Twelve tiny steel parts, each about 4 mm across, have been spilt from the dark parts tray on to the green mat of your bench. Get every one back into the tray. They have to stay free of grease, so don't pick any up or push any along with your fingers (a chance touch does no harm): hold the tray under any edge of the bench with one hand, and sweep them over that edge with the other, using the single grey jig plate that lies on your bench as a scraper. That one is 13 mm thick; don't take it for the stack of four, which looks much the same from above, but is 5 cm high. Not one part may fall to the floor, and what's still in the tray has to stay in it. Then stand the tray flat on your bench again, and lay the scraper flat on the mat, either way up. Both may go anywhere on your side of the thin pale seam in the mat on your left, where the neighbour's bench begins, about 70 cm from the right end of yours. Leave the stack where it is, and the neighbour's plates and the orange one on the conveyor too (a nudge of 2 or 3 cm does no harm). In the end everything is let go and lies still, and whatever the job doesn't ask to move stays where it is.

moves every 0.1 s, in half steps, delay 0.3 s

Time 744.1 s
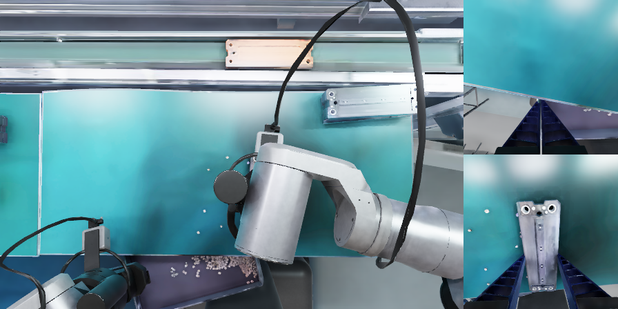C587 R515673238500600499599500489053e575597221 L449691200499600500597501524005e399599166

R501494537502472499490 L504500498
R499498544500470500490 L504500498
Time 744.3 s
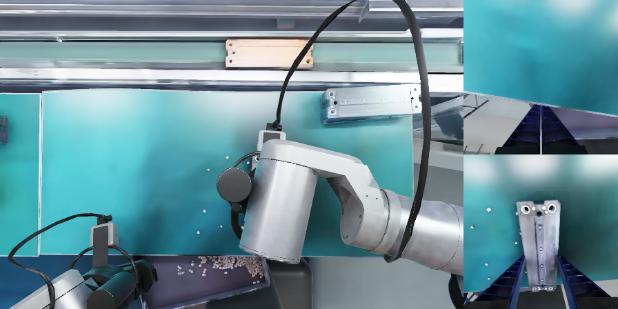C587 R515670239500600500600500493053e575594224 L451691201500600500598500522005e400600168

R498498546500468500490
R502496549502468499490
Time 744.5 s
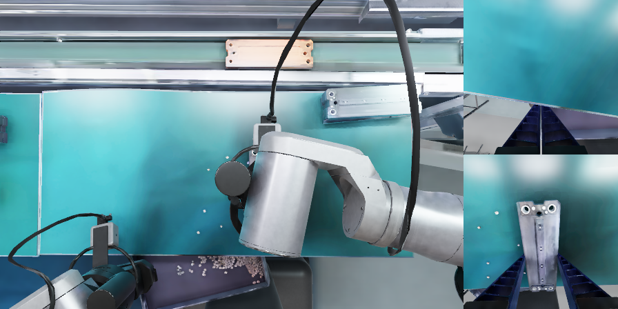C587 R515670242500600500600500501053e575592226 L451691201500600500598500522005e400600168

R499496548500466500490
R498498546500466500490
